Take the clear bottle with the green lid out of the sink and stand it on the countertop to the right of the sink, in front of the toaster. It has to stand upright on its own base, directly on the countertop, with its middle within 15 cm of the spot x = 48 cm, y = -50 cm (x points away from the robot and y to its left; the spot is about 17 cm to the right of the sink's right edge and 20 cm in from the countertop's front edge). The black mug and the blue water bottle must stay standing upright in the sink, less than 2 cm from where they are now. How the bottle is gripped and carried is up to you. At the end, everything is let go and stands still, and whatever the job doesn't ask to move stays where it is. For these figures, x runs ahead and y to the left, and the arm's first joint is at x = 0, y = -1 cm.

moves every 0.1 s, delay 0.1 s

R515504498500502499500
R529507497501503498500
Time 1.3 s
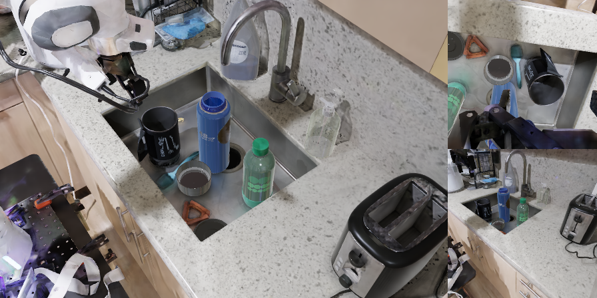C552 R445686435499599513429490570088e350600356

R536509496501504497500
R545511494501505496500
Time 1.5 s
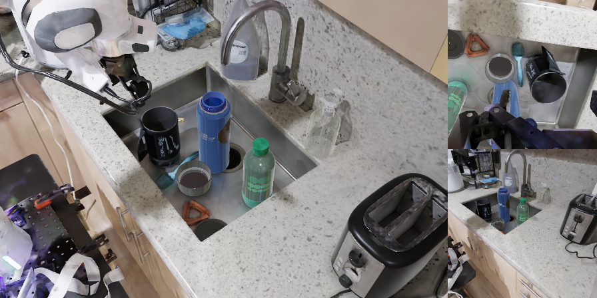C552 R448686435499599514430490571088e351600357

R551511494500506494500
R555511493500507493500
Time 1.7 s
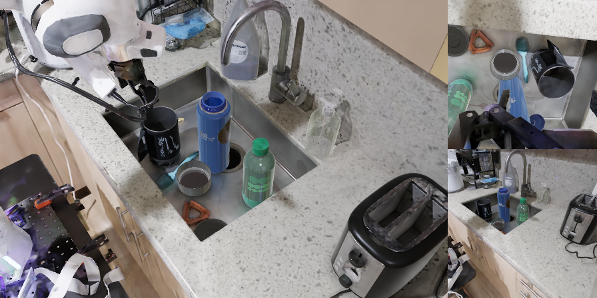C552 R453688434501599515433490573088e353599359

R546509494500505494500
R546509494500506494500
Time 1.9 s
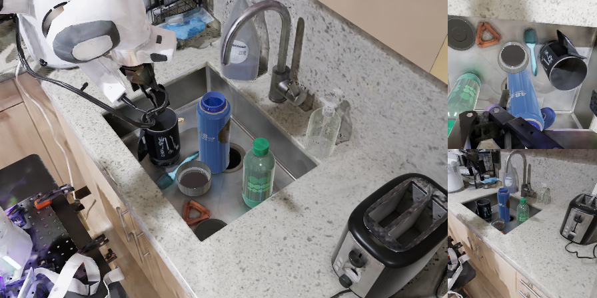C552 R461691433506599516436492576088e357598362

R548509494500508493500
R553510493501509492500
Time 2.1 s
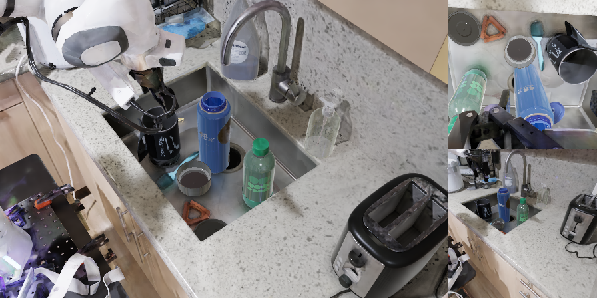C552 R465692433508598516437492577088e359598364

R545509493500508493500
R545510493500509493500
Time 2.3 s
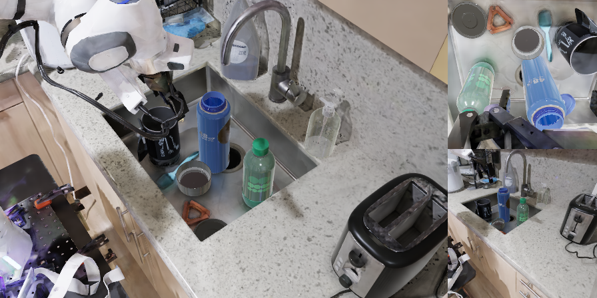C552 R472693432512598517440494580088e362598366

R548510494500511492500
R552511494501512491500
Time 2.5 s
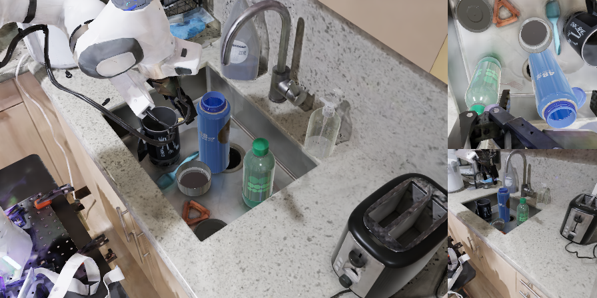C552 R479695431517597517444495583088e366597368

R544509494501510493500
R545510494501510493500
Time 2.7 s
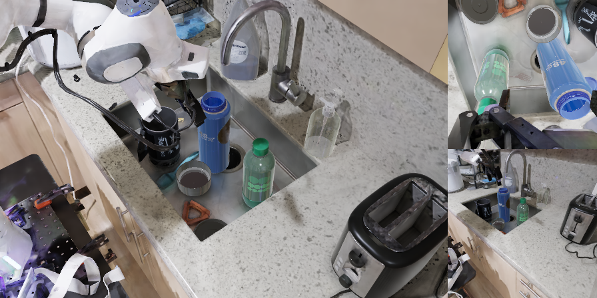C552 R485697431522596517448496585088e369597371

R548510494501511493500
R552510493501511492500
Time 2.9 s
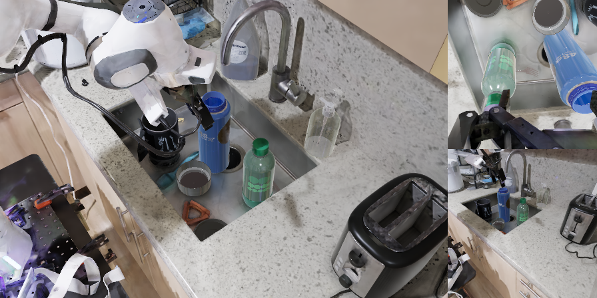C552 R491698430526595517452497588088e372597373

R544509494500509493500
R546511494500509494500
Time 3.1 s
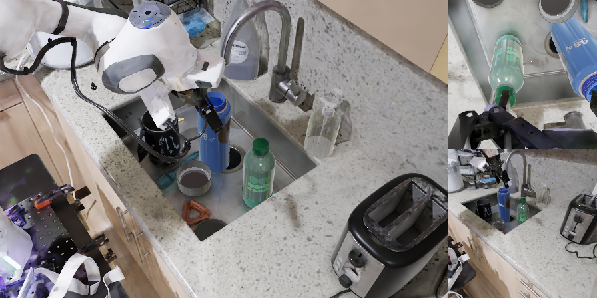C552 R496699429529594517455498589088e375598374

R548511494500509494500
R551511494500509494500
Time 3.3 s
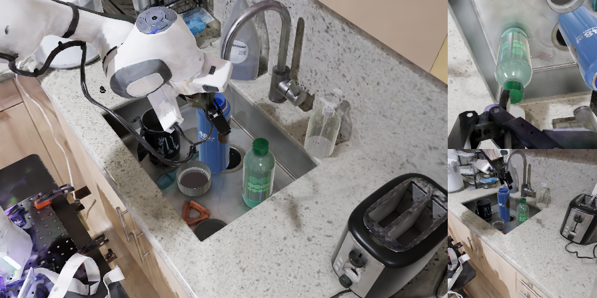C552 R501701429532593516458498591088e378598377

R545510495500507495500
R539514496500506496500
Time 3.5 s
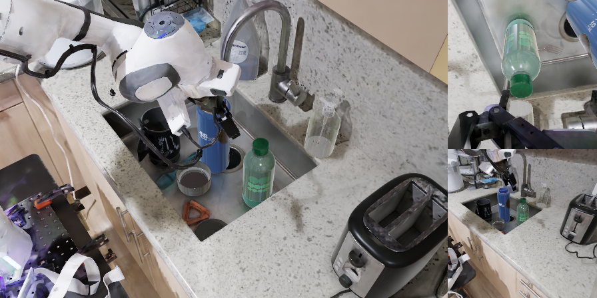C552 R508703428536592515463499593088e383599380

R532515498500504497500
R527515499501504497500
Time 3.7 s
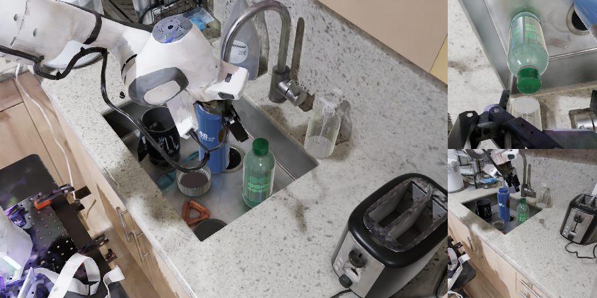C552 R512705427537592514464500593088e386600381

R523514500501503498500
R520511500501503498500
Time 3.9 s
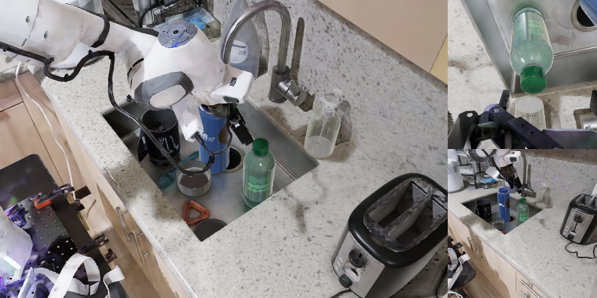C552 R515708427538591514465500594088e390602383

R518508499
R516506499
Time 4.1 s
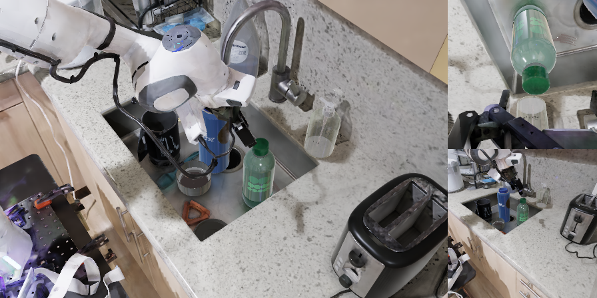C552 R516709427539591514466500594088e391602384

R515506499
R515506499
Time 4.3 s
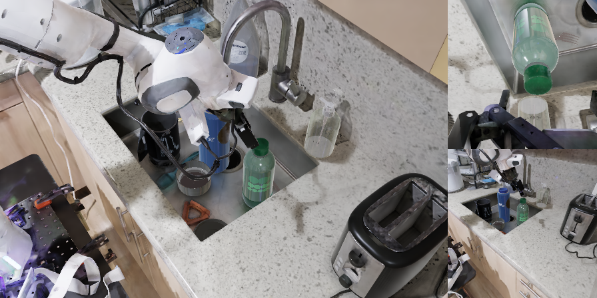C552 R518711427539591513467500594088e393603385

R514506499
R512504499
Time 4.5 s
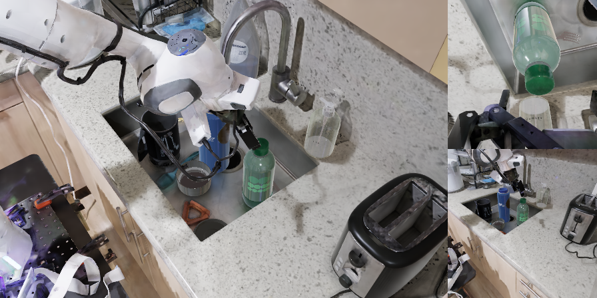C552 R519712427539591513467500595088e394603386

R510502499
R508500499
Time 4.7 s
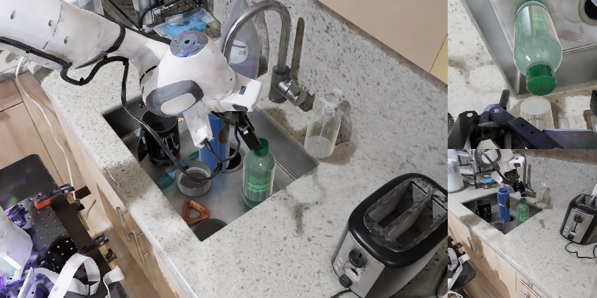C552 R520712427539591513468500595088e395604386

R507499499
R505499500
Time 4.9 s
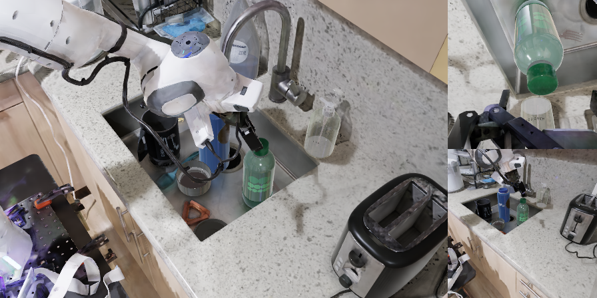C552 R521712427539591513468500595088e395604387

R503499500
hold
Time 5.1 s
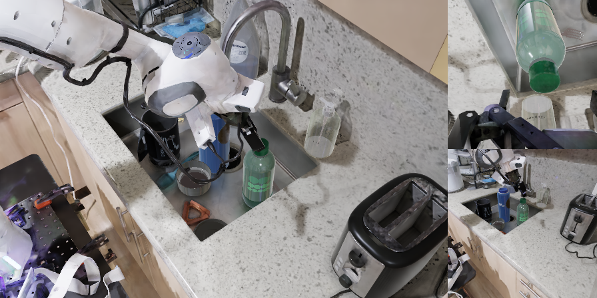C552 R522712427540591513468500595088e396604387

hold
hold
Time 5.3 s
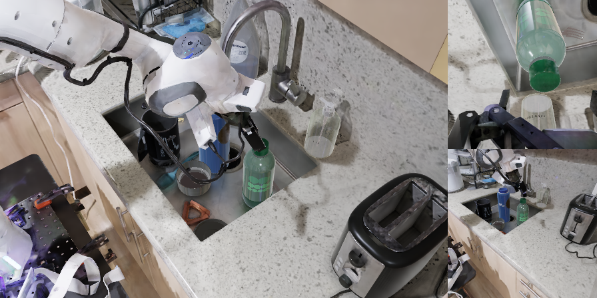C552 R522712427540591514467500594088e396604387

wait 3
R504511501
R507520503
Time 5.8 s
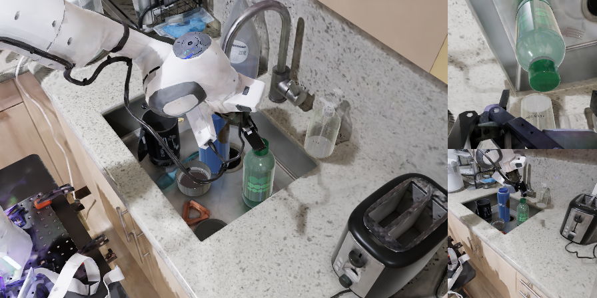C552 R522712427540591514467500594088e396604387

R509526504
R510526504
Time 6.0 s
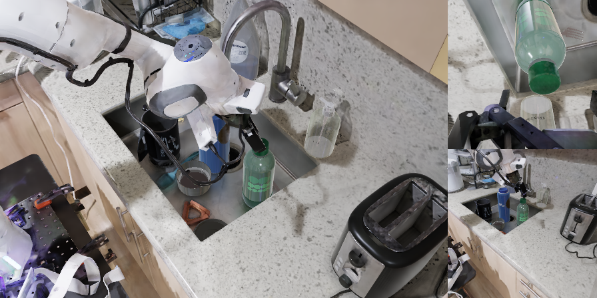C552 R523716427540591514467500594088e398606388

R509519503
R508514502
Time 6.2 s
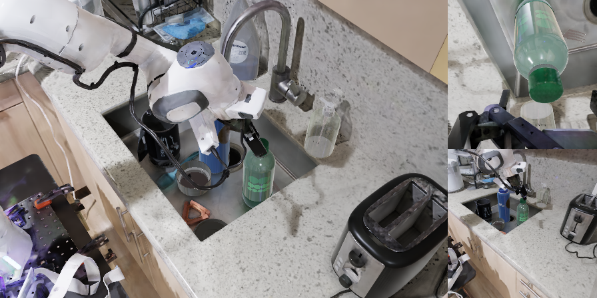C552 R523719428540591514467500594088e400607389

R507511502
R506509502
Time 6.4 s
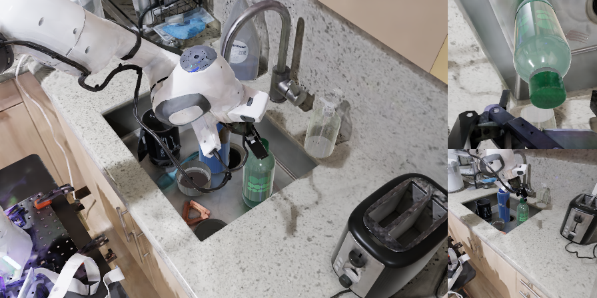C552 R524721428540591514467500594088e402608390

R505509502
R504509502
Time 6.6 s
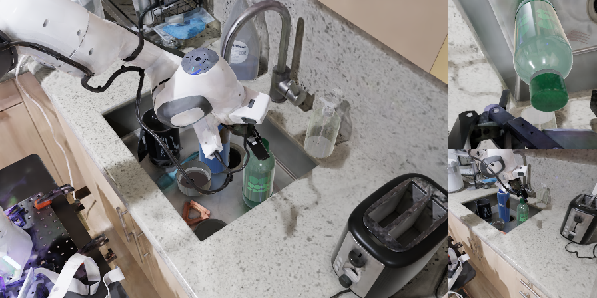C552 R525723428540591514467500594088e403609391

R504508502
R503507502500500500491
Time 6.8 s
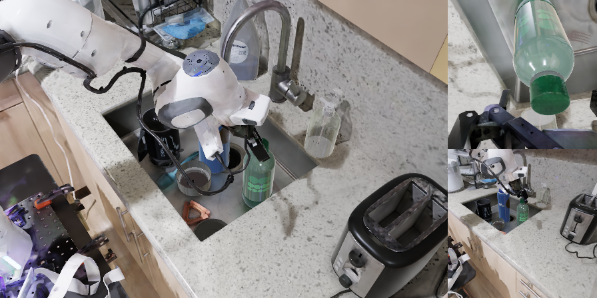C552 R526724428540591514467500594088e404609391

R503505501500500500491
R502503501500500499483
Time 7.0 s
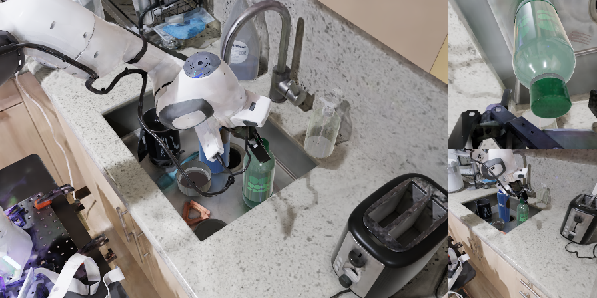C552 R526725428539591514467500595082e405610392

R502502501500500499490
R501501501500500500460
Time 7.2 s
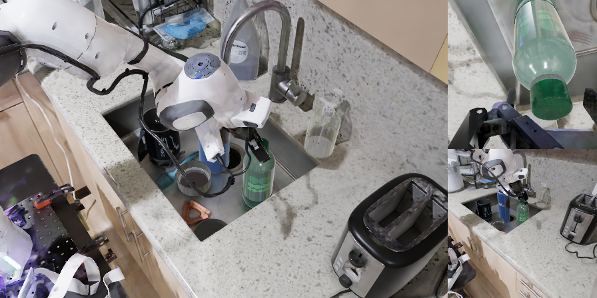C552 R526726428540591514467500595068e405610392

R500500501500500500460
R500499501500500500460
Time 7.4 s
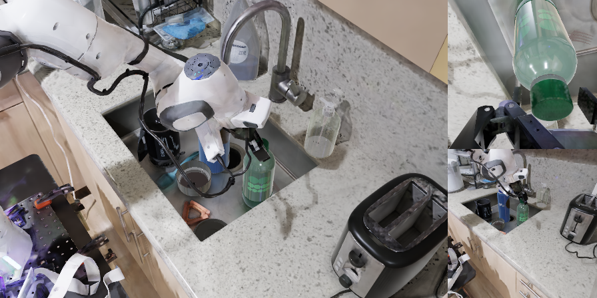C552 R526726428540591514467500595061e405610392

R500499501500500500460
R500499501500500500460
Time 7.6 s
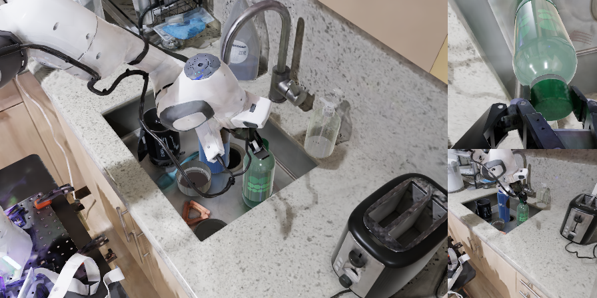C552 R526726429540591514467500595042e405610392

R500500501500500500460
R500500501500500500460
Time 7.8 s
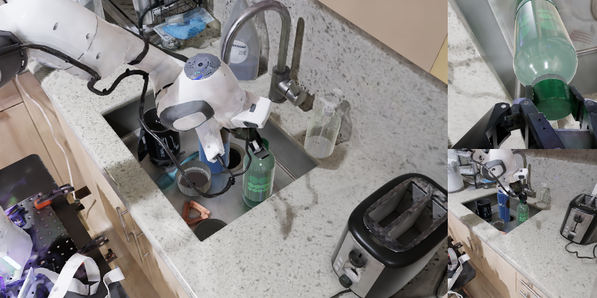C552 R526726429540591514467500595042e405610392

R500500500500500500460
hold
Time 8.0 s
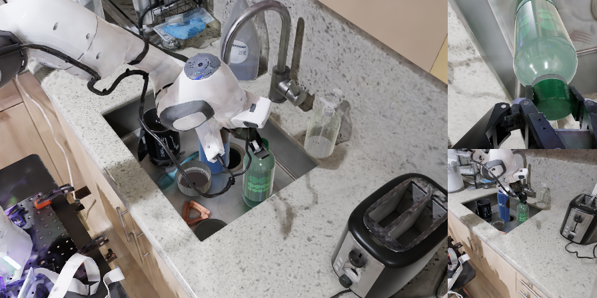C552 R526726429540591514467500595042e405610392

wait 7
R499484500
R499468500
R497446499
R493428496
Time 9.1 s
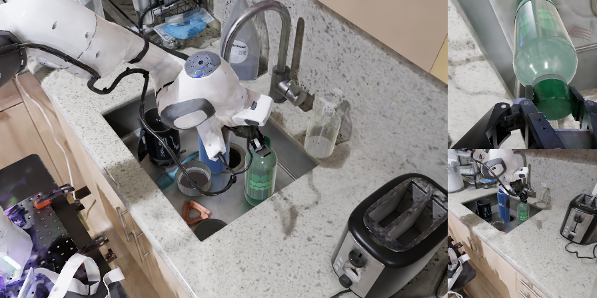C552 R528723429541590514467500594042e404610392

R488417491
R483413486500503502490
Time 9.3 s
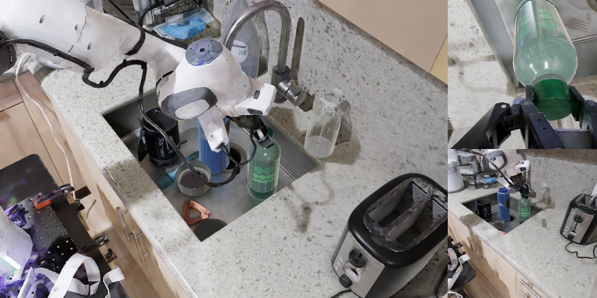C552 R529714429541590515466500594042e401607390

R480417477500505502490
R479422470499507502490
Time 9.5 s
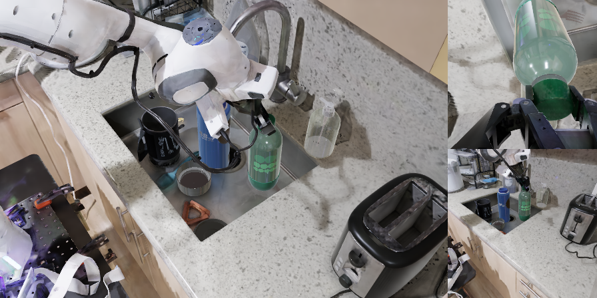C552 R528701428542590515466500594042e395604386

R481433457499509503490
R484441448499510503490
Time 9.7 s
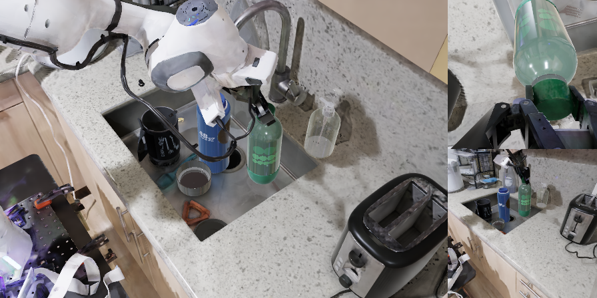C552 R527689424542590514468500595042e390601382

R490457444499510502490
R495470443499509502490
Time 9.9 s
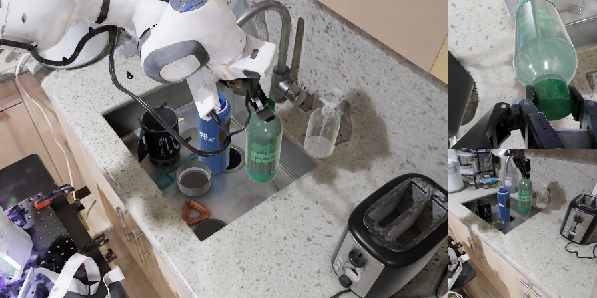C552 R525680418542590513471499596042e385600379

R497480445498509502490
R497488460498506502490
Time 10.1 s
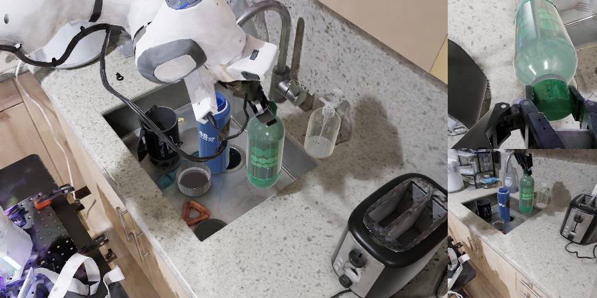C552 R526675410543590512475499597042e383599376

R499491461498506502490
R500493459498505502490
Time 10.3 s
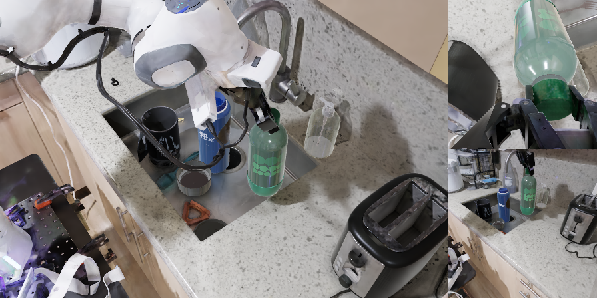C552 R526674404543590510479499598042e382599375

R502492452498506502490
R500493459498504502490
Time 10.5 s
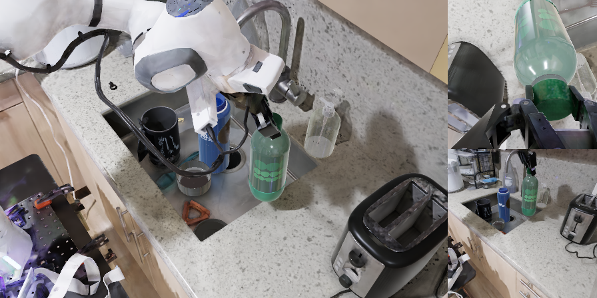C552 R527673399543590509481499598042e382599375

R501494458498504502490
R502496458499504502490
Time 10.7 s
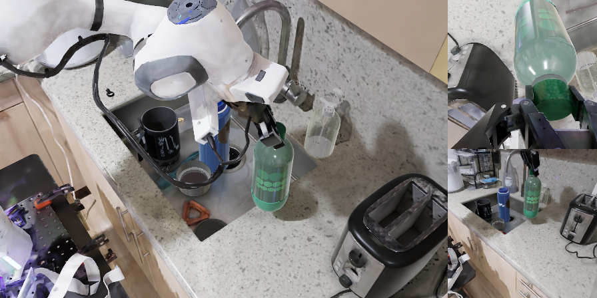C552 R528673392543590508484499599042e382599374

R504496453499505502490
R503497463500504502490
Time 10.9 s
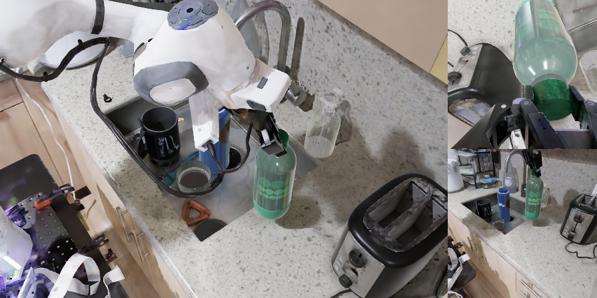C552 R529672386544590506486500599042e383599373

R505499462500503502490
R506501461500503502490
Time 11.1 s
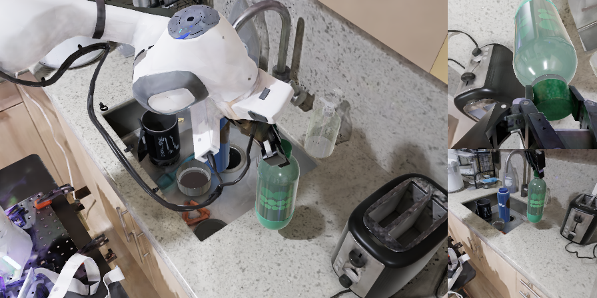C552 R530672380544590505488500599042e383599373

R508502455499503502490
R507502463499503503490
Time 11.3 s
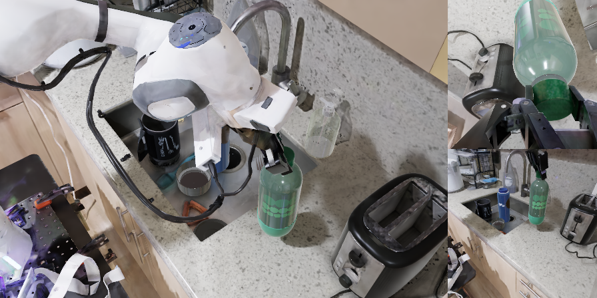C552 R531672373544590505490500600042e384599372

R507505462499502503490
R508508462500502502490
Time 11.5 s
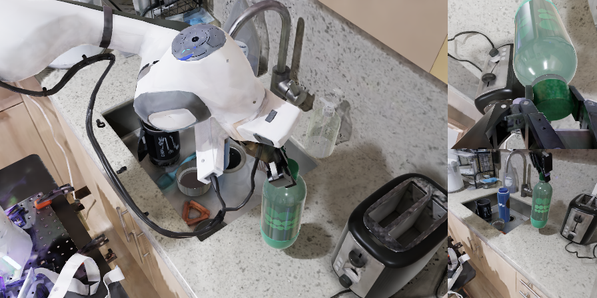C552 R532672368544590504492500600042e385600372

R510511458
R508510465
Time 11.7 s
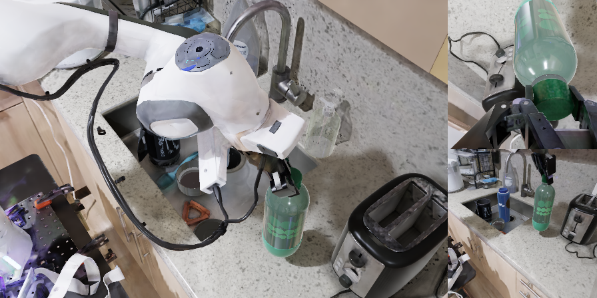C552 R533673364544590504492500600042e387600372

R507515474
R505519483
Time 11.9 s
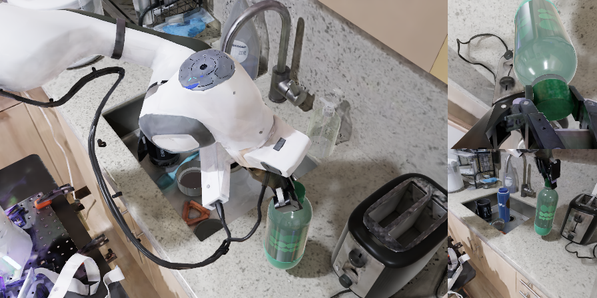C552 R534676358543590504493500600042e389601372

R505521488
R505520489
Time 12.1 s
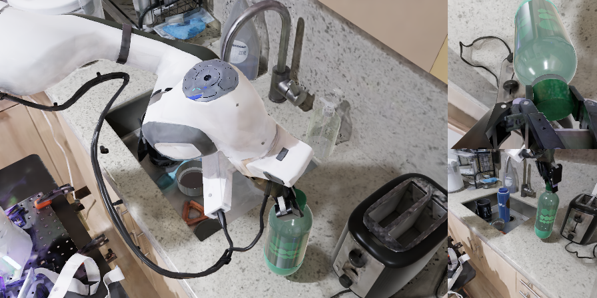C552 R535678356542591504493499600042e391601372

R504517489
R502512491
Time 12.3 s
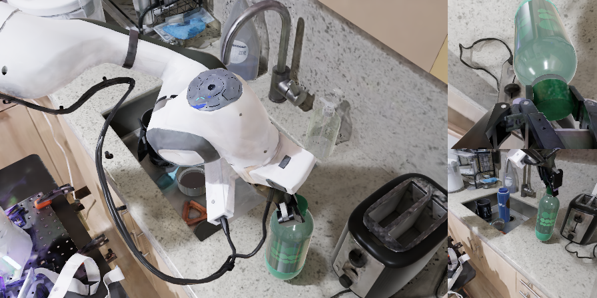C552 R536681355542591504493499600042e392602373

R500510493
R499508494
